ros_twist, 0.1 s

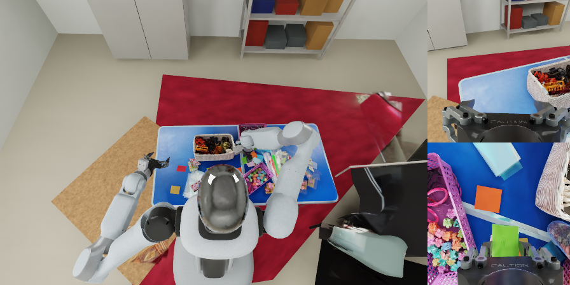R 464 -206 82, 3 -11 -99, 92 38 -1, 45. L 417 316 242, 77 -24 -59, -30 -95 -1, 101. Camera -117 35 1432, 46 -2 -89, 0 -100 2

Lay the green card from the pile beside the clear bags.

right_twist: {linear: {x: -0.018, y: 0.055, z: 0.023}, angular: {x: 0.07, y: 0.02, z: -0.05}}
right_gripper: {position: 0.034}
left_twist: {linear: {x: 0.000, y: 0.000, z: 0.000}, angular: {x: 0.00, y: 0.00, z: 0.00}}
left_gripper: {position: 0.101}
